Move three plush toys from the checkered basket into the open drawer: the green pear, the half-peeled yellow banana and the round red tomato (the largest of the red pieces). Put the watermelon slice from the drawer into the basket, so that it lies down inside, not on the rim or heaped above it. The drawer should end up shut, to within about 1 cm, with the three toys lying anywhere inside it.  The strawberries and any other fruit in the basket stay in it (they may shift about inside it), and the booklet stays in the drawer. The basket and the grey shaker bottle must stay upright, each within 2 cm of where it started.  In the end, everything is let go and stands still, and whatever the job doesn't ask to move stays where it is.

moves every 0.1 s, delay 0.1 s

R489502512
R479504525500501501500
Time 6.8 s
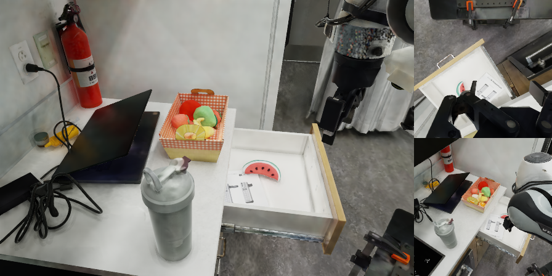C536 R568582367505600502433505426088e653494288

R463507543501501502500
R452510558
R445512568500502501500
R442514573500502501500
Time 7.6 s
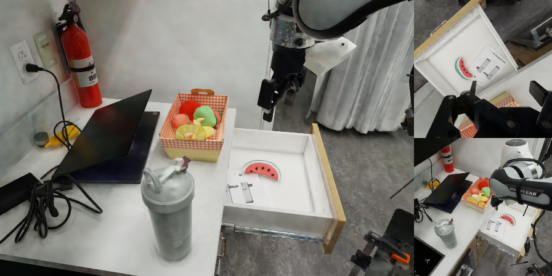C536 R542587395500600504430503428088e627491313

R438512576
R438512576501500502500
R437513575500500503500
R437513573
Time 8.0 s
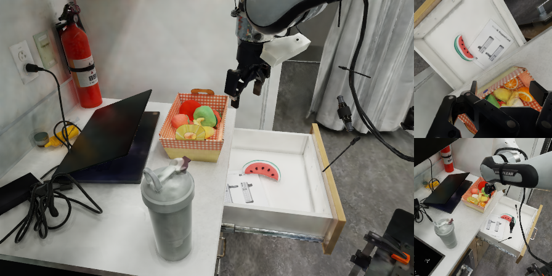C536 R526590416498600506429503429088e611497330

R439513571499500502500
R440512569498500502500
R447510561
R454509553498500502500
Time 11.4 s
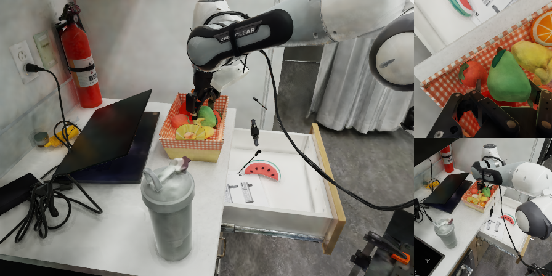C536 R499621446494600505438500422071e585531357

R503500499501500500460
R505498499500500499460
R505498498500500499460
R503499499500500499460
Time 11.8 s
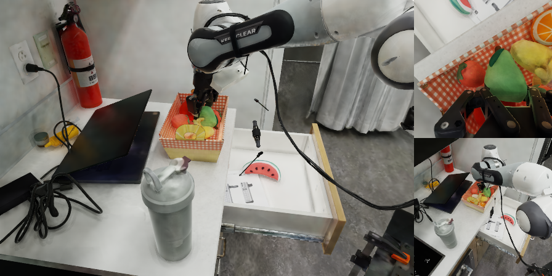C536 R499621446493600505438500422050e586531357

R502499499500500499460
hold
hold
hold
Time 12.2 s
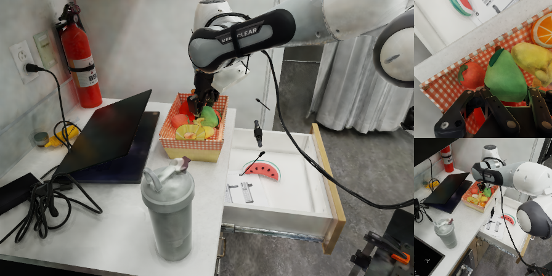C536 R499621445493600506438500421050e586530357

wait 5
R499482501
R498465502
R499439501
R501421500
R513418491
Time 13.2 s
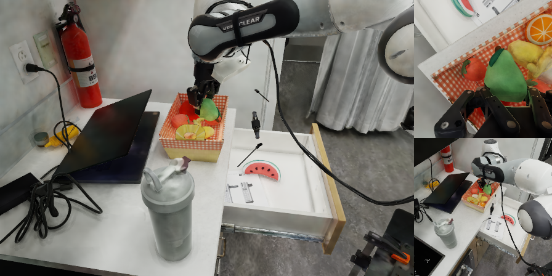C536 R500611445493600506438500421050e587527356

R525422481
R542456468
R539483471
R551510461
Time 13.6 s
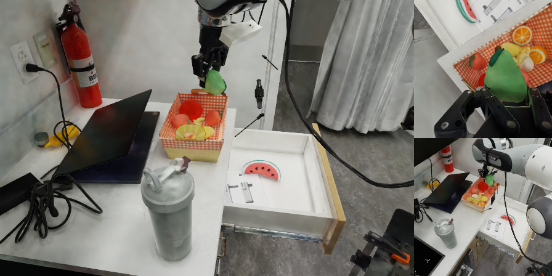C536 R505589441493600506438501422050e593517350

R554533458
R559549453
R558562453
R555569456
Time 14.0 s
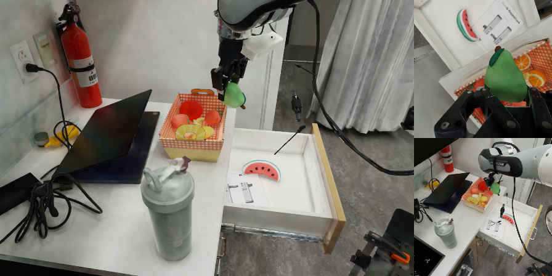C536 R519597431495600505437501422050e602506342

R546574463
R538577470
R529580479501499503490
R521581486501499503490
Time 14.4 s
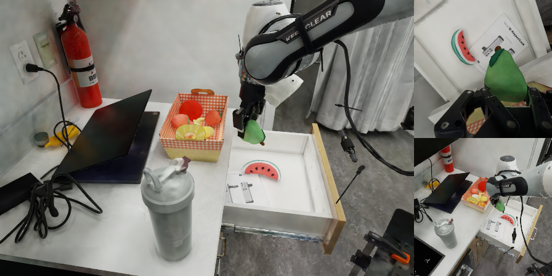C536 R532621419496600504438501422050e606502338

R513584495
R506587501
R500582506
R496576510
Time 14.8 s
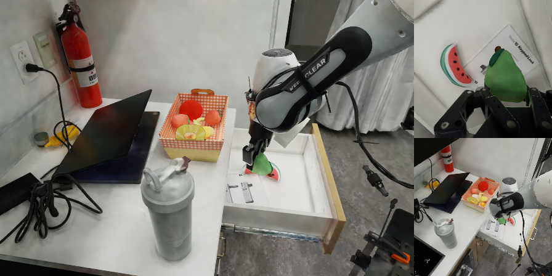C536 R539645413496600504438500421050e602506343

R493563513
R492552515
R490533517
R490518518
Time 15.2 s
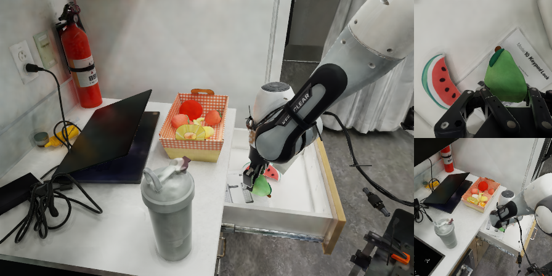C536 R540663411495600504439500421050e596514350

R493515514
R494515513
R494515513501501501524
R494515513501501501524
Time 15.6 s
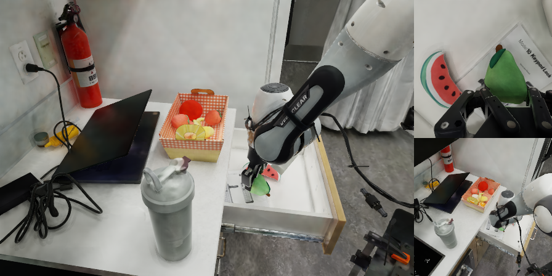C536 R539664412495600504439500421050e596515351

R494514512501501501524
R495512511501501501517
R495506509500500501508
R496500506
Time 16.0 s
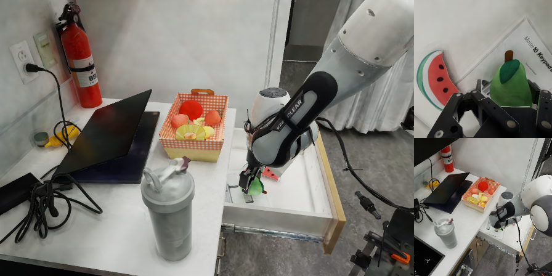C536 R539668414494600505438500422074e594518353

R497495503
R499494500
R501495497
R503497496
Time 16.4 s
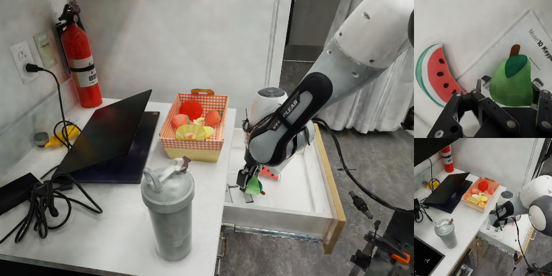C536 R537668416493600505438500421074e593520354

R503497496
R503497496
R503497496
R503497496
R503497496
R502497497
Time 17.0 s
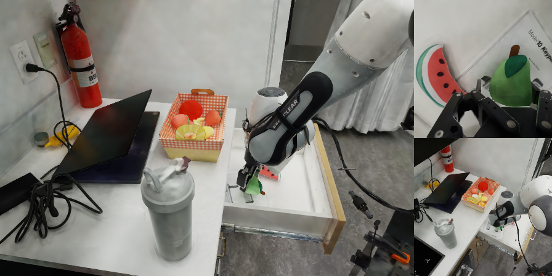C536 R537668416494600505438500421074e593519354

R502498497
R502499497
R501500498
hold
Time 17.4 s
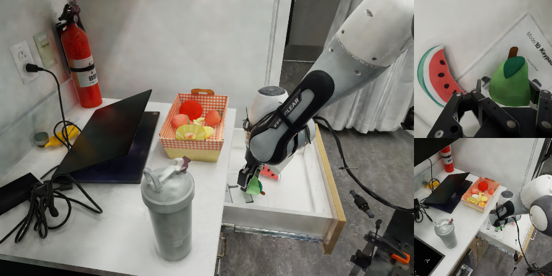C536 R538667415494600504438500421074e594519353

hold
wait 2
R499482500
R500464500
R501437498501504502500
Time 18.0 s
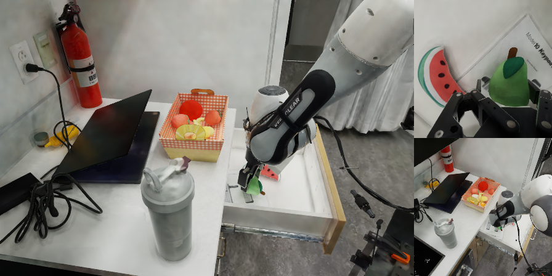C536 R538666415494600505438500421074e595517352

R503417497500509504500
R504405495500517507500
R505401494500524509500
R500403499500528511500
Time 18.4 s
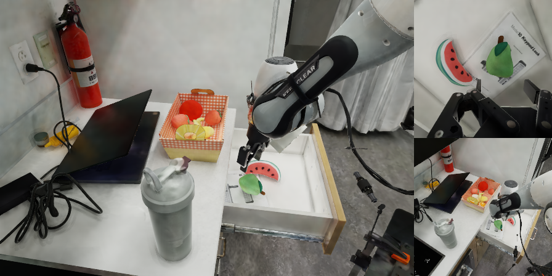C536 R536643416489599506432497427074e602507343

R494407504500530511500
R479418516500531512514
R466427526500531512514
R448446539499531512512
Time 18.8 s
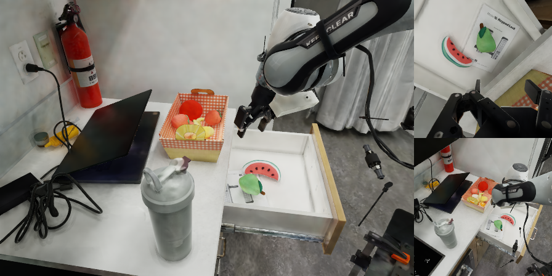C536 R532615418479597512416488448081e612497332

R434461549499531512500
R424480557498531512500
R418495563498531512500
R424506561498528510500
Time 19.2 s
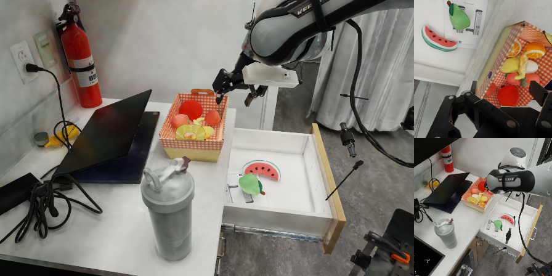C536 R517599428470593519407475474088e610498332

R432511557499524508500
R452512544500517505500
R469510533501511503500
R482508523502507501500
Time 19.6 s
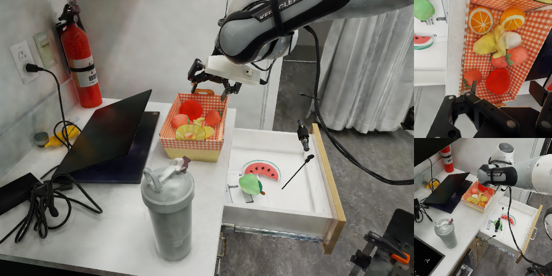C536 R501599439467591523406467493088e600506341

R489505518502505500500
R492504515502504500500
R493505513502504500500
R494506511502503499500
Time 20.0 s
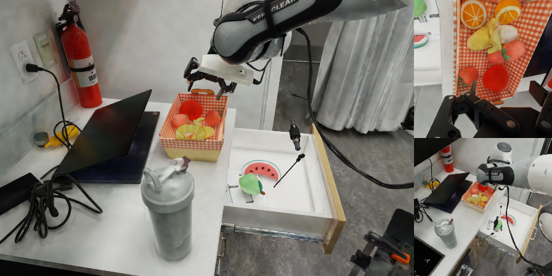C536 R498599442466591524406466496088e597508342

R496506508
R497504505
R499501503
hold
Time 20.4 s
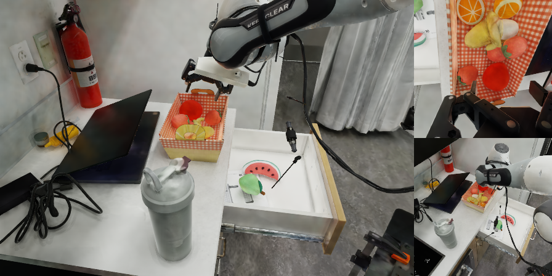C536 R497601444468591526406467498088e595510344

R501498500
R501498499
R501499498
R502499498
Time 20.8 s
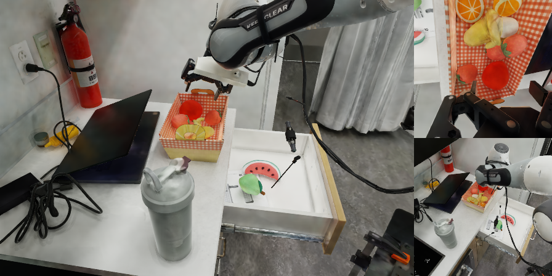C536 R497601445468591527406467498088e595511344

R502499498
R502499498
R502499498
R502499498
R497513505
R491526512
R485541521
R479551529
R477552532
R477548533
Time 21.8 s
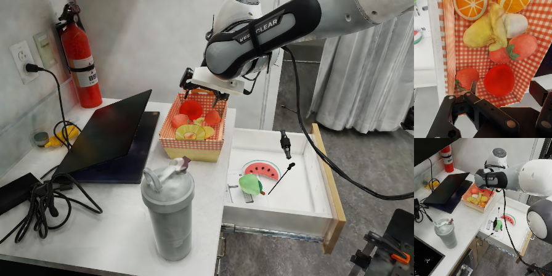C536 R495611448469591527405468498088e591516347

R478540530
R479534528
R483522521499499503500
R487513515499499503500
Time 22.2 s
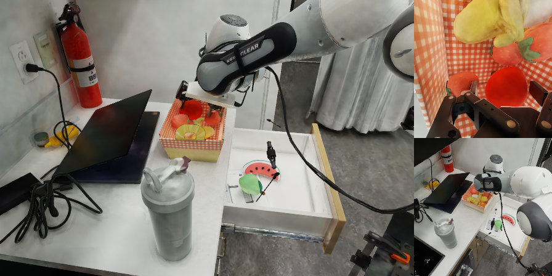C536 R491622454470591528405469499088e586526353

R491507509499499503500
R494505506
R495505504498499502460
R496506504498499502460
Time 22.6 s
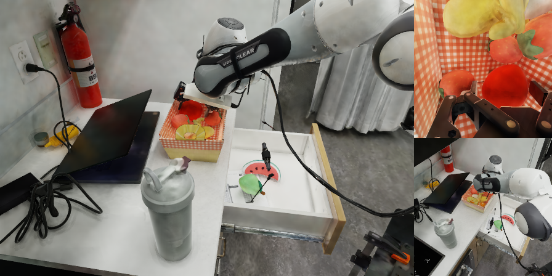C536 R489624456469591528405468499086e585529355

R497506503498499501460
R498505502499498501460
R499504501499498500460
R500503499499499499460
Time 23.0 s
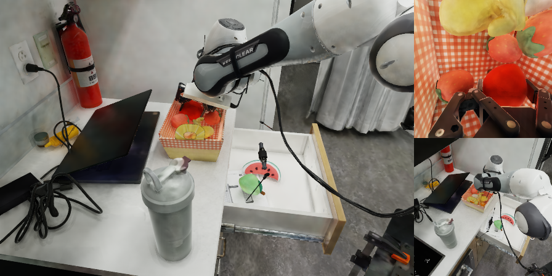C536 R488624458467590527406466498070e585531356

R500503499499499499460
R501502498
R501502498
R501502498
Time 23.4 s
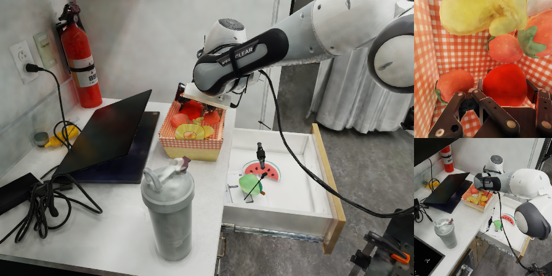C536 R488625458467591527406466498070e585531357

R501502498
R501502498
R501502498
R501502498
R501502498
R501502498
R501502498
R501502498
R501501498
R501501498
R501501498
R501501498
R501501498
R501501498
R506487491
R511471484
R523451472499501499490
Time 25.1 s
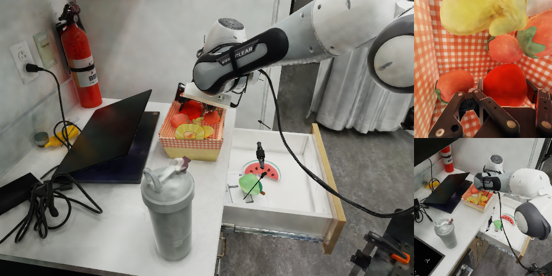C536 R488624458467591526406467497070e585530356

R534432461498501499490
R548421452497501498490
R561419445495501496490
R575434441494501495490
